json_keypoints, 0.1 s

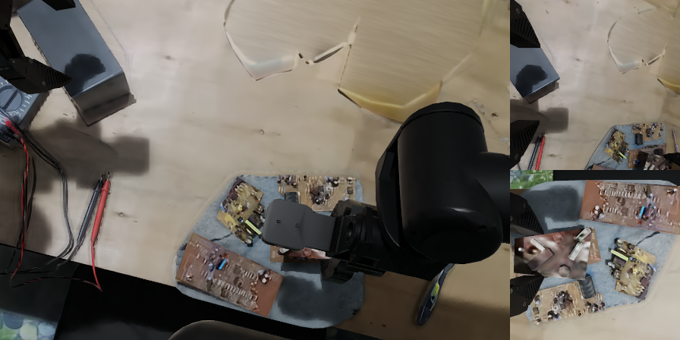R 240 -133 80, 1 -3 -100, 100 3 1, 51. L 373 269 207, 11 -41 -91, -97 -25 0, 87. Camera 153 66 854, 20 -8 -98, 24 -96 13
{"right": {"points": [238.8, -129.1, 199.9, 204.8, -133.9, 79.5, 276.0, -132.0, 80.4]}, "left": {"points": [359.8, 318.1, 316.3, 321.2, 255.7, 207.2, 425.1, 283.1, 207.7]}}

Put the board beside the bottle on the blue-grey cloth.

{"right": {"points": [188.6, -156.5, 189.0, 175.1, -164.1, 69.0, 205.3, -158.6, 69.2]}, "left": {"points": [360.1, 318.4, 316.3, 321.3, 255.9, 207.2, 425.4, 283.4, 207.6]}}
